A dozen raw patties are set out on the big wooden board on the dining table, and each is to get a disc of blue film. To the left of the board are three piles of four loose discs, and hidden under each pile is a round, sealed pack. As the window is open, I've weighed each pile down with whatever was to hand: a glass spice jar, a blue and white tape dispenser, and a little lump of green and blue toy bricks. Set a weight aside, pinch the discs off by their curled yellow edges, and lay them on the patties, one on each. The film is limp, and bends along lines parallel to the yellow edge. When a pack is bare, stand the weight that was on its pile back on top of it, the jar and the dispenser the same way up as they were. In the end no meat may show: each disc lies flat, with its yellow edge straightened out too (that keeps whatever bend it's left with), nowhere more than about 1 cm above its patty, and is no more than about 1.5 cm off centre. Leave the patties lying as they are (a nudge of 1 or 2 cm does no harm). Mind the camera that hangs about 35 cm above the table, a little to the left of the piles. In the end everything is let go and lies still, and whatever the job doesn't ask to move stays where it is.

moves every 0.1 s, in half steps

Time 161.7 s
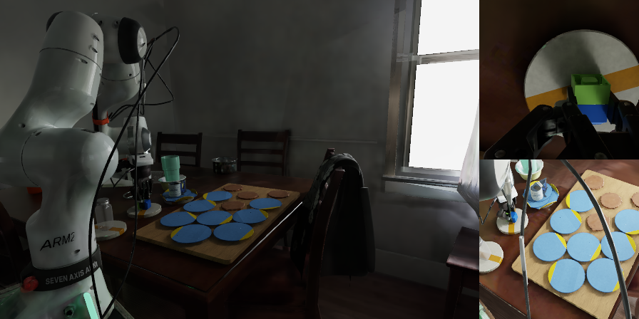C512 R401600521500600500519500598032e420459432

R500496494
R500496496
R500496496
R500496496
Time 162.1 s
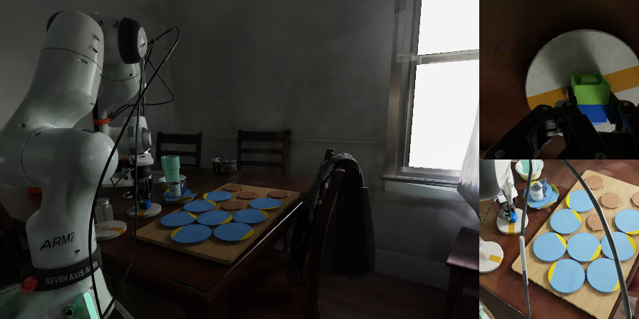C512 R401600520500600499519501598032e420459432

R500496498
R500496498502500500526
R500496498502500498526
R500496498502500498526
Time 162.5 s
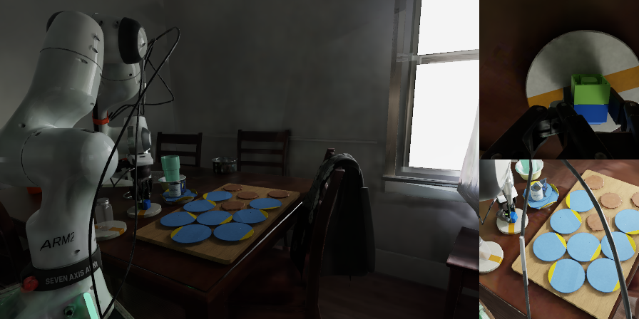C512 R401600520500600499519501598046e420459432

R500498498502500498517
R500498498502500498507
hold
hold
hold
